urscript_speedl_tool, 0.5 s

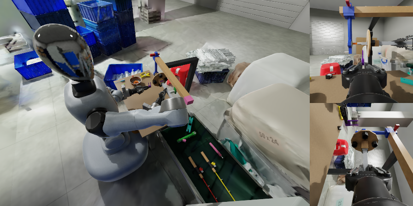R 90 685 729, 42 -1 91, -1 -100 0, 18. L -57 768 852, 93 -2 36, 36 0 -93, 10. Camera 1304, 0 76 65, 100 0 0

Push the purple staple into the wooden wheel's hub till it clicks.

speedl(in_tool([0.017, 0.000, 0.013, 0.00, 0.00, 0.00]), a=5) # right
rq_move(255) # right
speedl(in_tool([0.000, 0.000, 0.000, 0.00, 0.00, 0.00]), a=5) # left
rq_move(255) # left
